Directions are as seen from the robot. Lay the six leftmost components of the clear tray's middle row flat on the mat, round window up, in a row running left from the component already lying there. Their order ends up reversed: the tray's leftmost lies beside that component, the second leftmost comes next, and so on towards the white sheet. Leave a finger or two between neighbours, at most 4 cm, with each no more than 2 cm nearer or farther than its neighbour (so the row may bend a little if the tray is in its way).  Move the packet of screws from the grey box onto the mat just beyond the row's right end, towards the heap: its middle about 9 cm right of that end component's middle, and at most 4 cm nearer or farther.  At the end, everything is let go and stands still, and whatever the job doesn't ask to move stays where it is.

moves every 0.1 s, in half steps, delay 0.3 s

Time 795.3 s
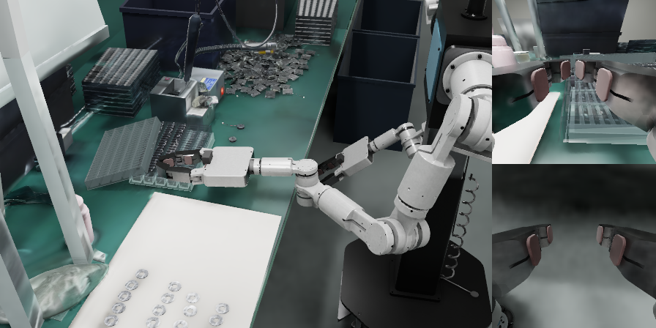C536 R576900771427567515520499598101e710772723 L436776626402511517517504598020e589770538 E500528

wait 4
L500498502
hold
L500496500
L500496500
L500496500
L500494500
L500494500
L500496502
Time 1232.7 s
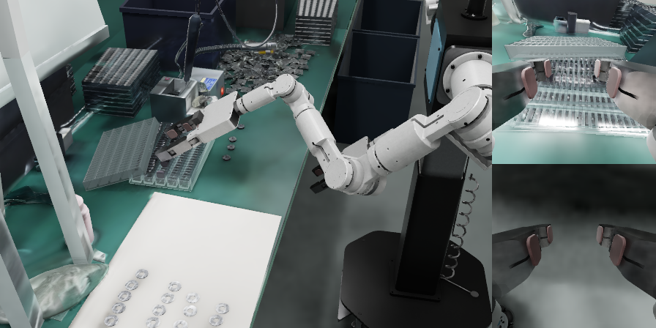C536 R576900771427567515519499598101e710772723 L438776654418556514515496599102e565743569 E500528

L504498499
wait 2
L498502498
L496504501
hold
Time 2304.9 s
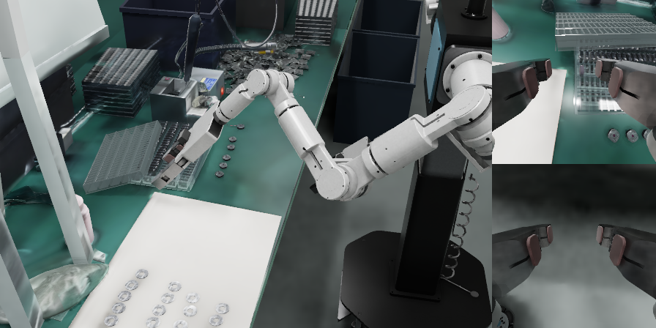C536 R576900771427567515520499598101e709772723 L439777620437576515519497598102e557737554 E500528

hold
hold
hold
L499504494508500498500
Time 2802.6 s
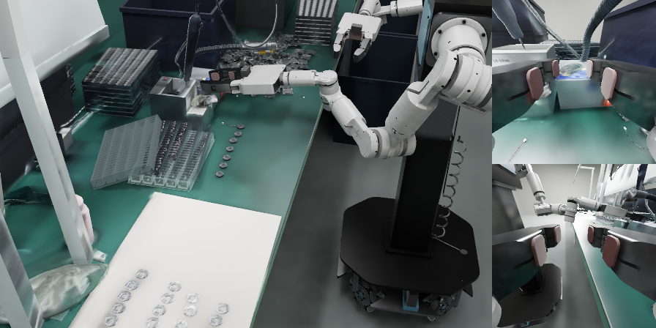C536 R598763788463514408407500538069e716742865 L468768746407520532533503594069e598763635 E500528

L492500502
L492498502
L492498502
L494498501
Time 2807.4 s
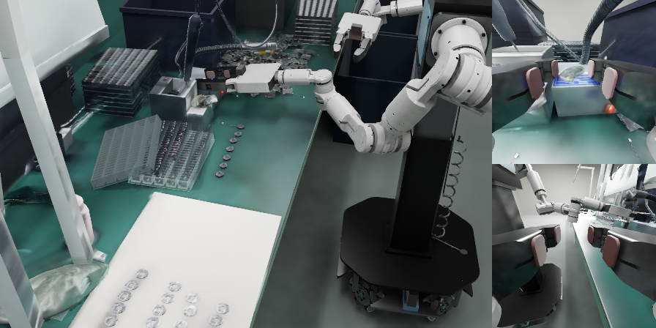C536 R598763788463514408407500538069e716742865 L463768748407519532533503594072e594759637 E500528

hold
hold
hold
hold
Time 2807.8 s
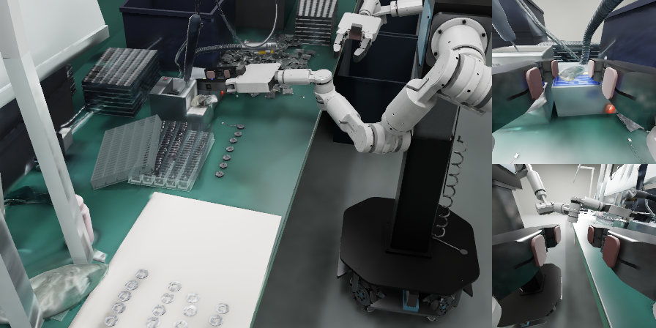C536 R598763788463514408407500538069e716742865 L463768748407519532533503594074e594759637 E500528

hold
hold
hold
hold
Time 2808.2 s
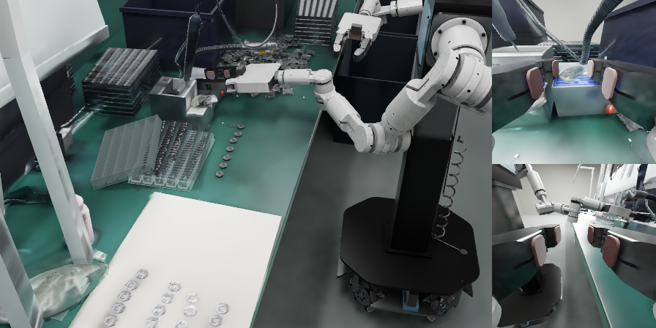C536 R598763788463514408407500538069e716742865 L463768748407519532533503594073e594759637 E500528

hold
hold
hold
hold
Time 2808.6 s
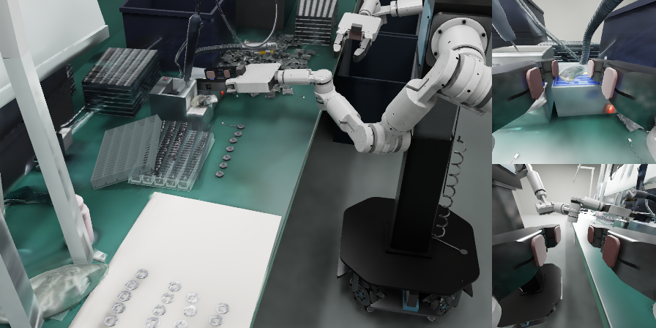C536 R598763788463514408407500538069e716742865 L463768748407519532533503594073e594759637 E500528

hold
hold
hold
hold
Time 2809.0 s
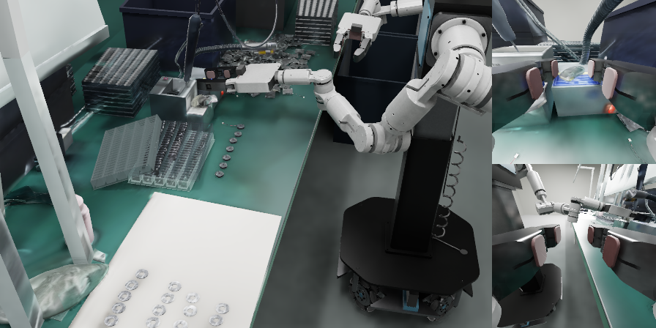C536 R598763788463514408407500538069e716742865 L463768748407519532533503594073e594759637 E500528

hold
hold
hold
hold
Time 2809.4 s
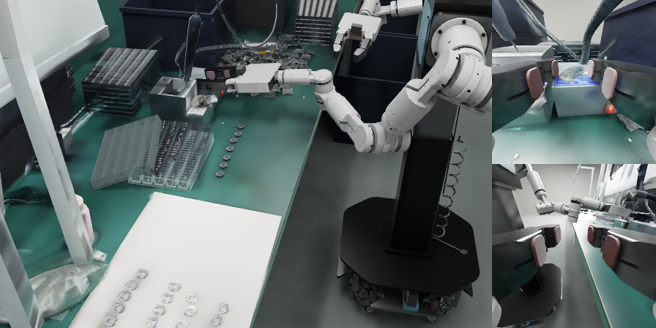C536 R598763788463514408407500538069e716742865 L463768748407519532533503594075e594759637 E500528

L494498501
L488498502
L486498503
L486500503
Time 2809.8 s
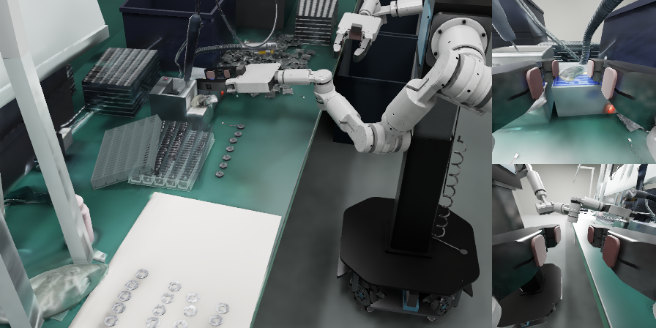C536 R598763788463514408407500538069e716742865 L462768748407519532533503594073e594759637 E500528

L491502504
L494502501
L498500500500500500489
L498500500500500500487
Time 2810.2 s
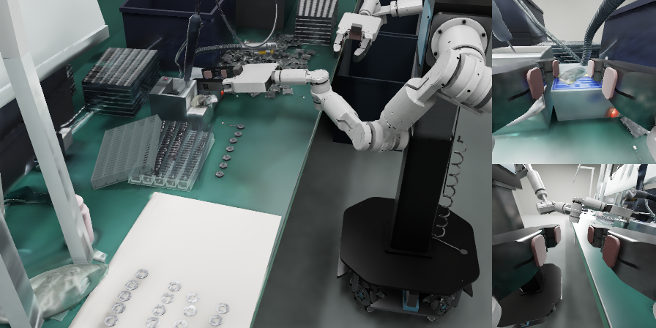C536 R598763788463514408407500538069e716742865 L460768749407519532533503594073e593758637 E500528

L498500502500500500495
L498500502500500500490
L496500501
L496500501500498500494
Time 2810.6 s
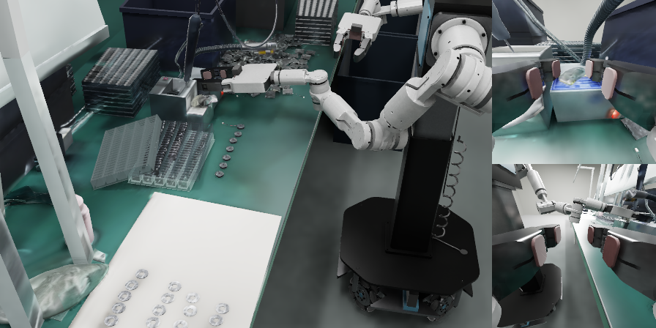C536 R598763788463514408407500538069e716742865 L460768750407519532534503594050e592757638 E500528

hold
L498498500500500500510
hold
L498500500500500500505
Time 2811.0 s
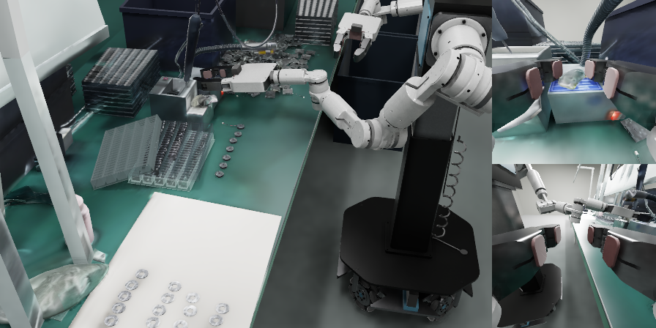C536 R599763788463514408407500538069e716742865 L459768751407519532533503594041e592757639 E500528

L498494500500500498505
L500486500
L502480500
L504478499e491496494
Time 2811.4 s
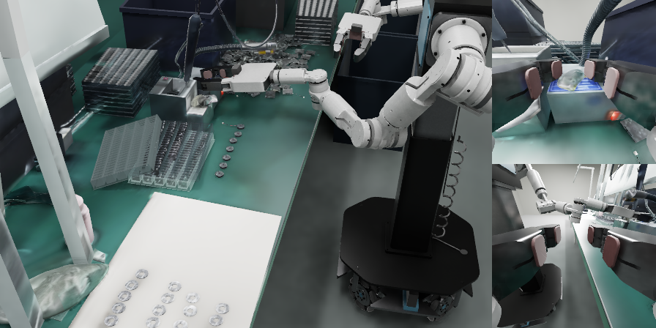C536 R599763788463514408407500538069e716742865 L459768750407520532533503594043e592756639 E500528

L510476498e492500491
L513476495
L513482495
L508490498
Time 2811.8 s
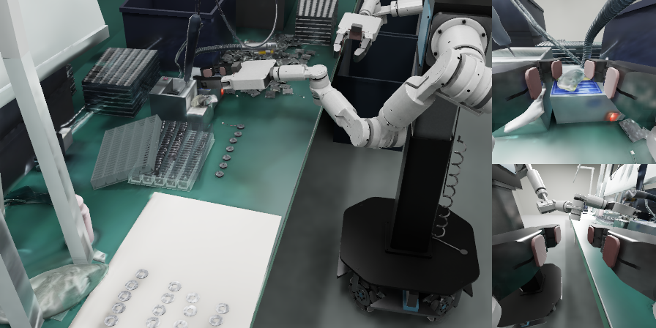C536 R599763788463514408407500538069e716742865 L460764750407520531533503595043e591756639 E500528

hold
hold
hold
L509498496
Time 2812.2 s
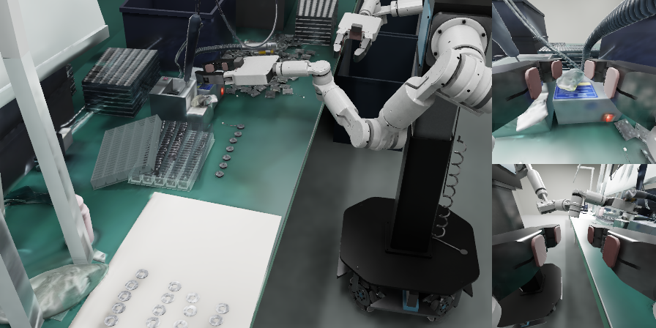C536 R599763788463514408407500538069e716742865 L461761749407520532533502594043e592757638 E500528

L520498490
L526500489
L526502489
L524502489
L524500489500500498500
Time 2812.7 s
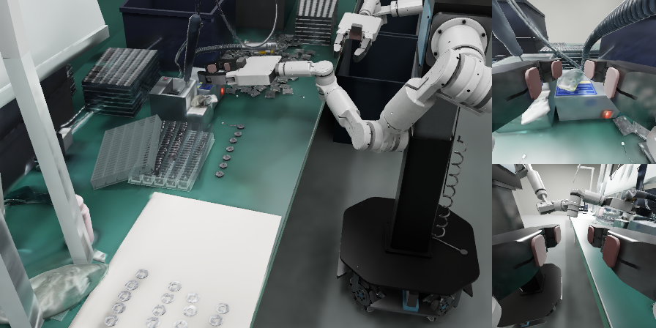C536 R599763788463514408407500538069e716742865 L465761748407520532533503594043e593759637 E500528

L526500489
L523500491
L521502492
L524500489500500498500
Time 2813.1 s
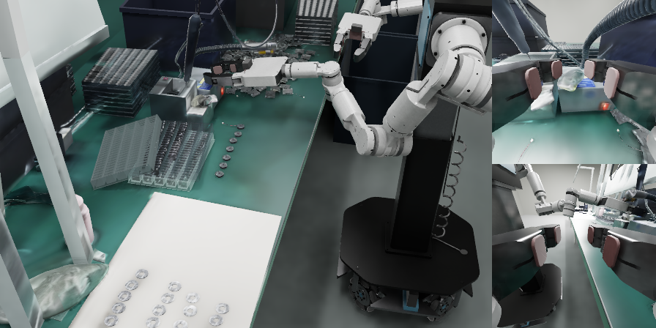C536 R599763788463514408407500538069e716742865 L470761745407520531533503594043e596762635 E500528

L526500489
L525500491e528516496
L524502489e530516498
L526506489499500496500
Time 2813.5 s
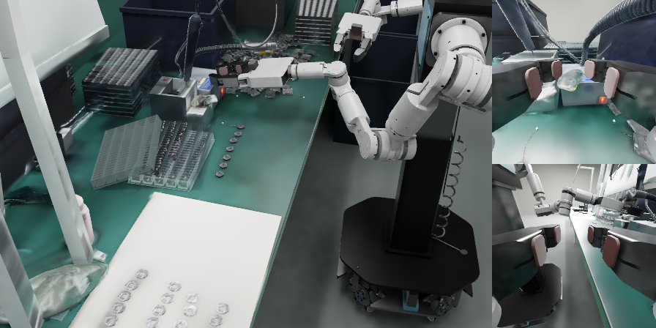C536 R599763788463514408407500538069e716742865 L475761743407521531533502594043e600764633 E500528

L526502489
L523498491
L521504492
L523506491
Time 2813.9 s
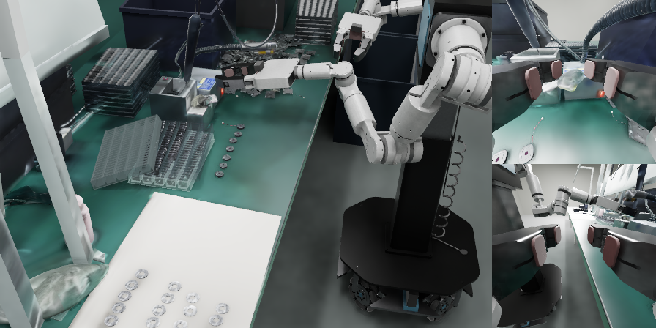C536 R599763788463514408407500538069e716742865 L481761740408523531533503594043e604767632 E500528

L524508489e530514496
L526508489500500498500e535514499
L526510489
L525506491500500498500
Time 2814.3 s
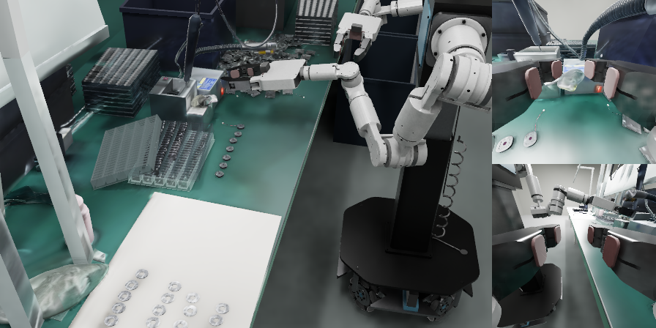C536 R599763788463514408407500538069e716742865 L486762738408523531533503594043e608769631 E500528

L524508489
L521506492
L515514495e528510498
L511522496e532510498
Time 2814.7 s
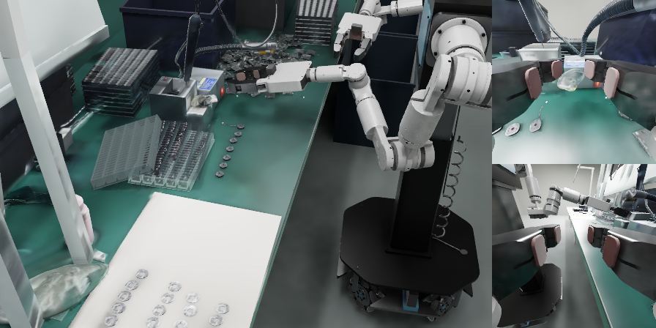C536 R599763788463514408407500538069e716742865 L491764736408524531533503594043e613772630 E500528

L513528493
L513526493
L511524494
L511524496
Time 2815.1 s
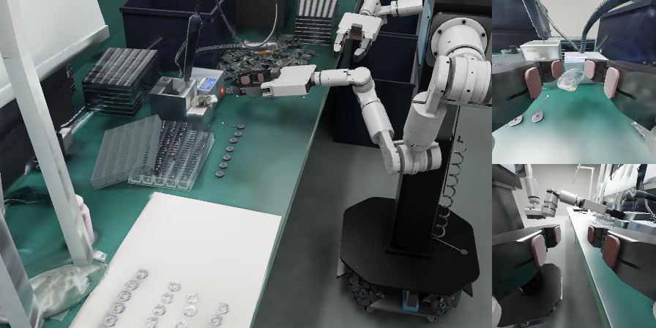C536 R599763788463514408407500538069e717742865 L495768735408524531533503594043e618774628 E500528

L513524495e532508496
L509520496e535506499
L505524497
L504526499
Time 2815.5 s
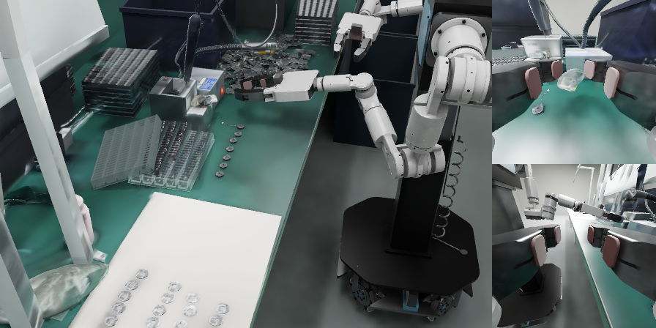C536 R599763788463514408407500538069e717742865 L497772734408523532533502594043e620776626 E500528

L504528497
L504530497
L504528499e522504498
L504528499e524504499
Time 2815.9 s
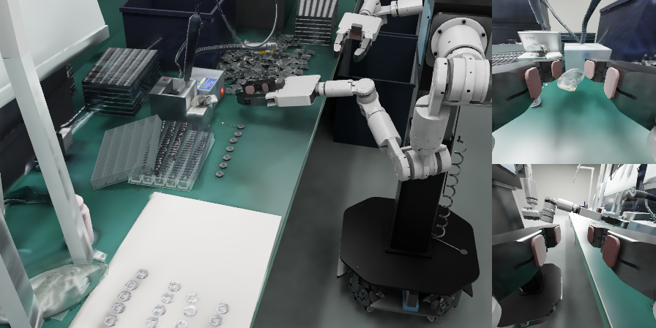C536 R599763788463514408407500538069e717742865 L498777734408524532533502594043e625777625 E500528

L504530497
L502524498
L502522498
L502526500
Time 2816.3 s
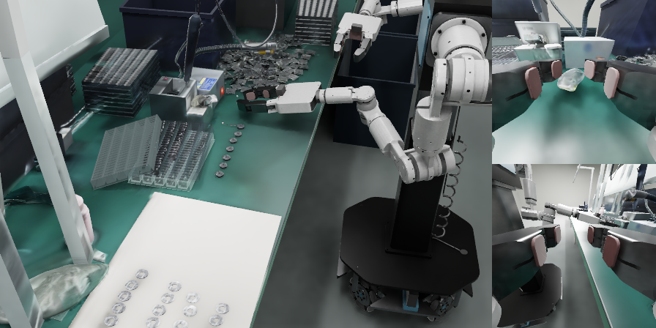C536 R599763788463514408407500538069e717742865 L499783733408524532533502594043e627778623 E500528

L502520500e515500501
L500512500e517500503
L500512498
L500504500500500498517
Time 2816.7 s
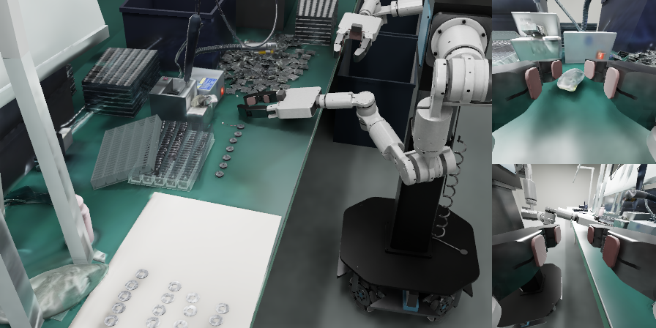C536 R599763788462514408407500538069e717742865 L499788733408524532533503594043e628778622 E500528

L500500500500500498517
L500498500500500500515
L502498500500500500516
L502498500500500500505
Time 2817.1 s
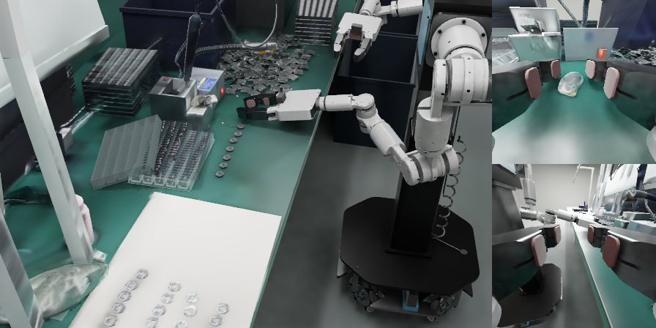C536 R599763788462514408407500538069e717742865 L499789733408524532533503594054e629778623 E500528

L500496500
L500484500
L502474500
L502470500
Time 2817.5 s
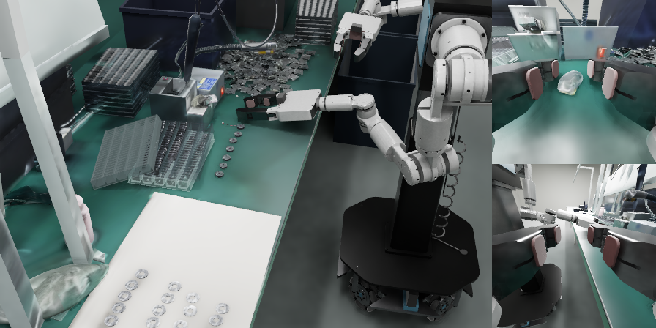C536 R599763788462514408407500538069e717742865 L499789733408524532533503594069e630778623 E500528

L502480500
L502480500
L504474499
L506470499
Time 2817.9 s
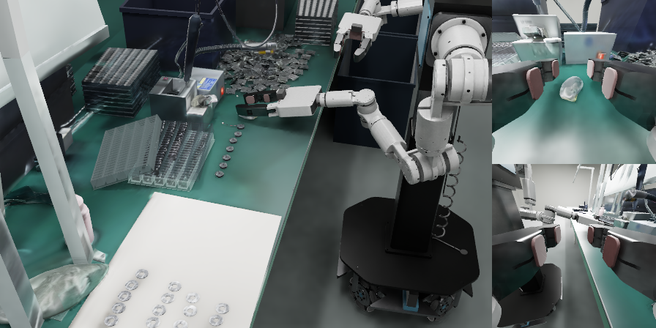C536 R599763788462514408407500538069e717742865 L499784733408524531533503594071e630778624 E500528

L506470499
L504472499
L504472499
L504478499
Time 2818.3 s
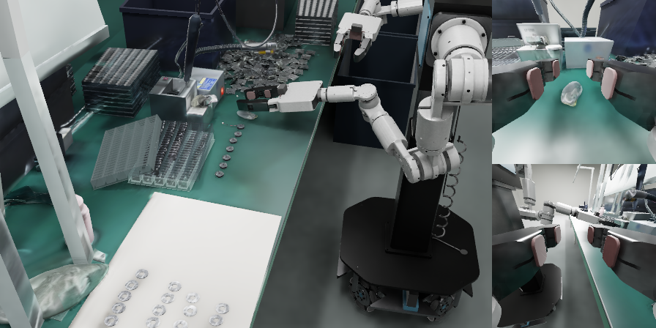C536 R599763788462514408407500538069e717742865 L500779732408524531533503594069e631778625 E500528

L508478498
L511476496
L511474496
L511474496
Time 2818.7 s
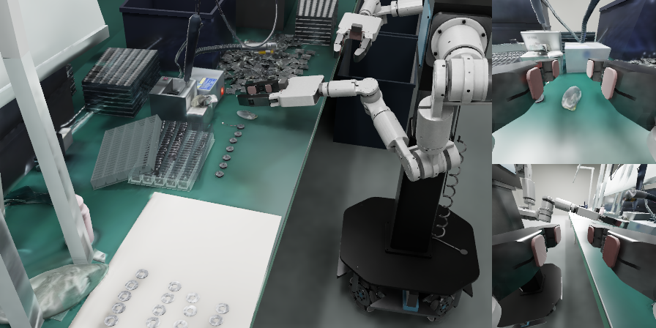C536 R599763788462514408407500538069e717742865 L501774732408524531533503594069e632777627 E500528

L510478498
L506488499
L502496500
hold
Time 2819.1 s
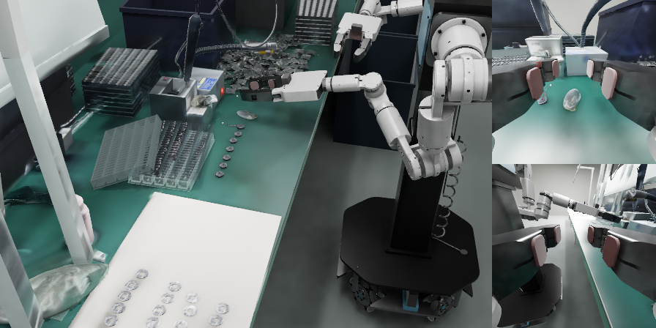C536 R599763788462514408407500538069e717742865 L503769731408524531533503594071e633777628 E500528

hold
hold
hold
hold
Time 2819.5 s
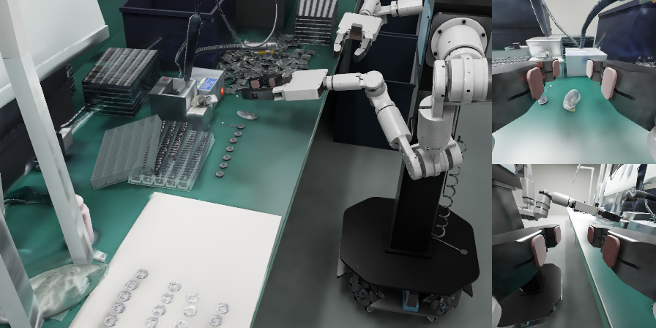C536 R599763788462514408407500538069e717742865 L504768731408524531533503594070e633777628 E500528

hold
hold
hold
hold
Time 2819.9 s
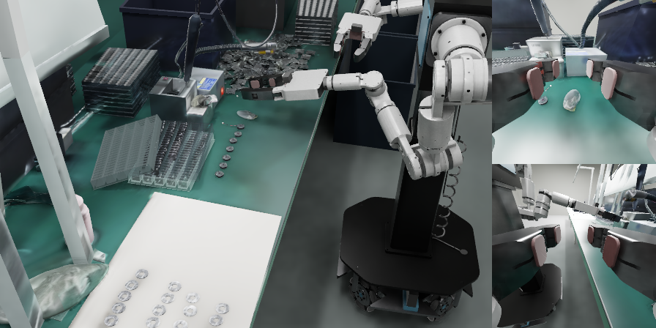C536 R599763788462514408407500538069e717742865 L504768731408524531533503594069e633777628 E500528

hold
hold
hold
hold
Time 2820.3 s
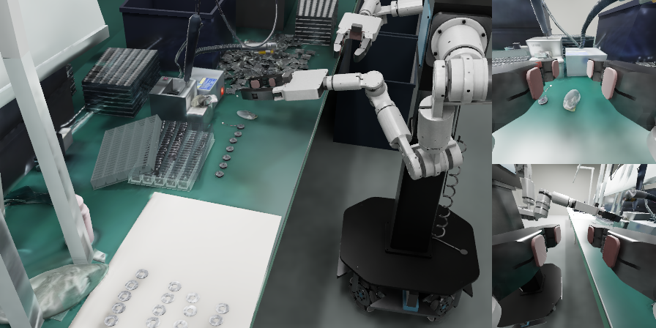C536 R599763788462514408407500538069e717742865 L504768731408524531533503594070e633777628 E500528

hold
hold
hold
hold
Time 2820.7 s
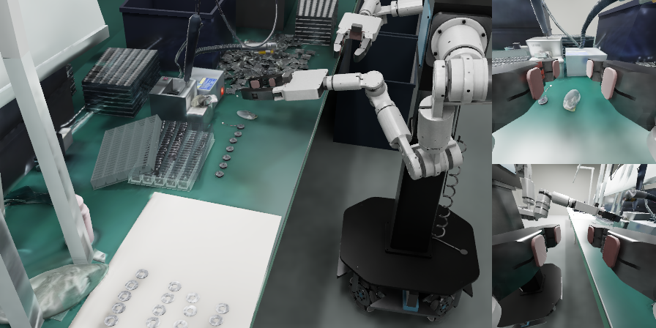C536 R599763788462514408407500538069e717742865 L504768731408524531533503594071e633777628 E500528

hold
hold
hold
hold
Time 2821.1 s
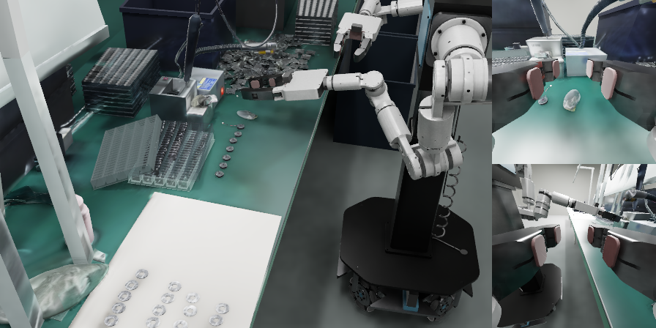C536 R599763788462514408407500538069e717742865 L504768731408524531533503594068e633777628 E500528

hold
hold
hold
hold
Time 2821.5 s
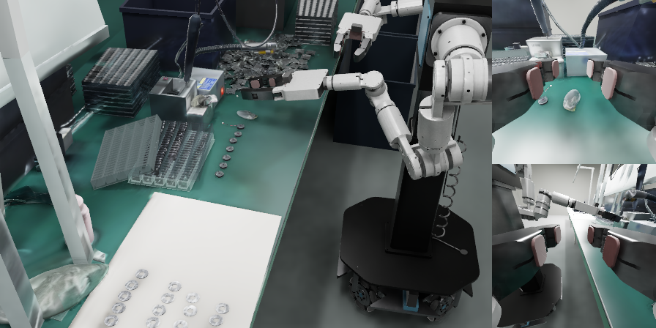C536 R599763788462514408407500538069e717742865 L504768731408524531533503594070e633777628 E500528

hold
hold
hold
hold
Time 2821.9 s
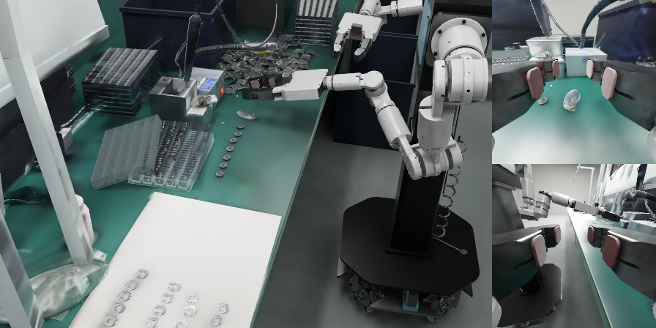C536 R599763788462514408407500538069e717742865 L504768731408524531533503594071e633777628 E500528

hold
hold
hold
hold
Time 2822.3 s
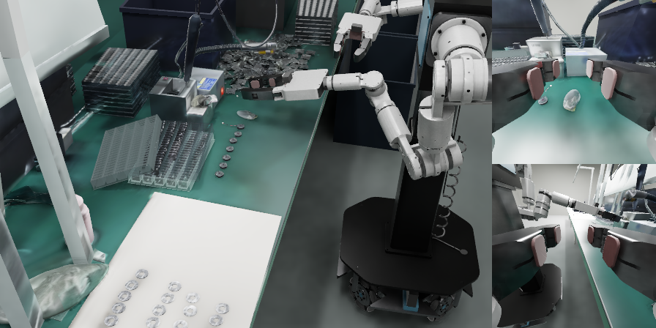C536 R599763788462514408407500538069e717742865 L504768731408524531533503594069e633777628 E500528

hold
hold
hold
hold
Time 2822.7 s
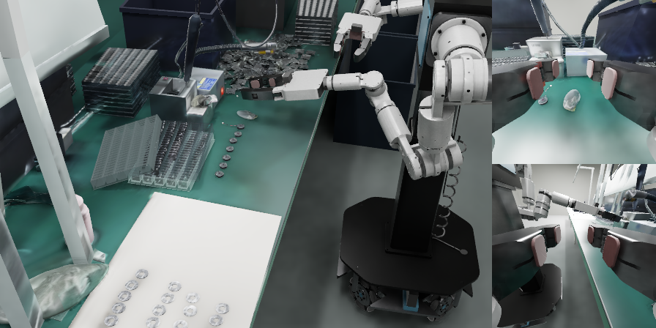C536 R599763788462514408407500538069e717742865 L504768731408524531533503594069e633777628 E500528

hold
hold
hold
hold
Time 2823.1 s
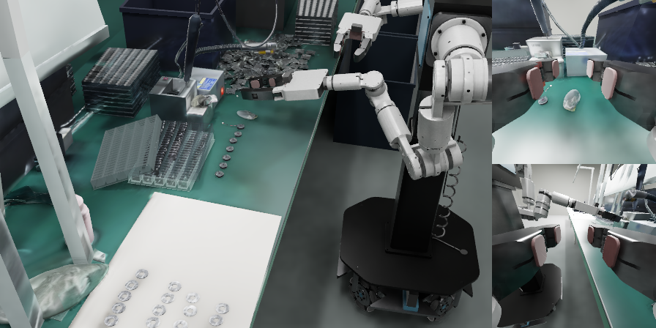C536 R599763788462514408407500538069e717742865 L504768731408524531533503594071e633777628 E500528

hold
hold
hold
hold
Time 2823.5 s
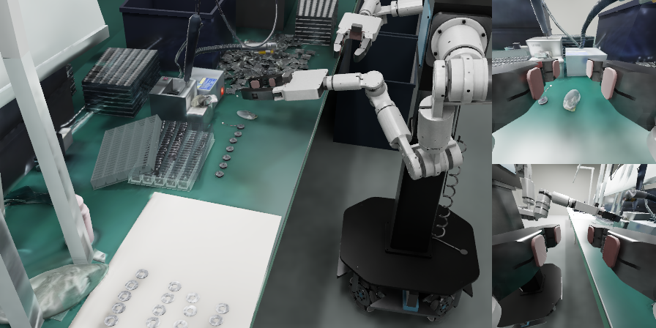C536 R599763788462514408407500538069e717742865 L504768731408524531533503594070e633777628 E500528

hold
hold
hold
hold
